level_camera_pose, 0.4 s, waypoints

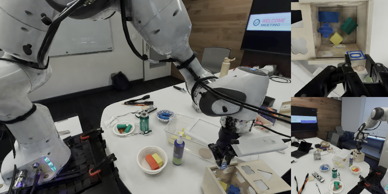R 277 453 352, 2 100 -1, -99 2 -15, 29. Camera 652, -1 46 89, 100 2 0
R569613338502600499401502485029

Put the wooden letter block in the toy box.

R577615338500600500402500482000
